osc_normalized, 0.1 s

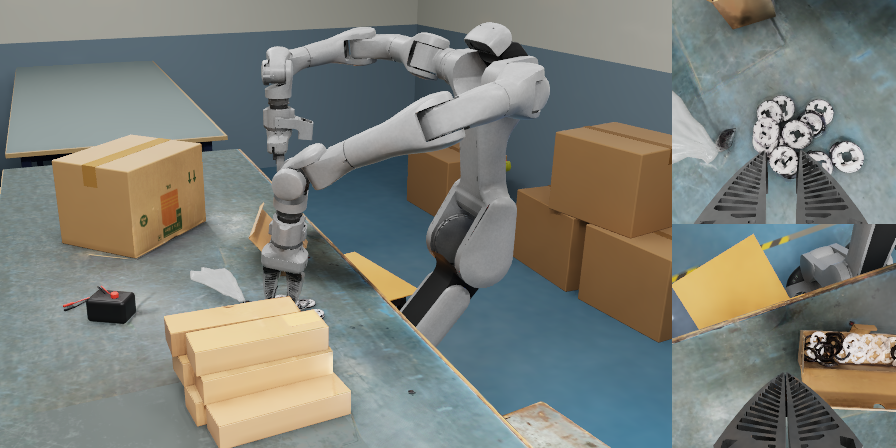R 409 -404 150, 0 0 -100, 31 95 0, 0. L 553 85 26, 4 -21 -98, -85 51 -14, 40. Camera 993 1689 832, -32 -88 -34, -94 34 0

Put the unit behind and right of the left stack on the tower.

[0.000, 0.000, 0.000, 0.000, 0.000, 0.000, 1.00, 0.000, -0.007, -0.001, -0.003, 0.000, -0.004, 0.44]
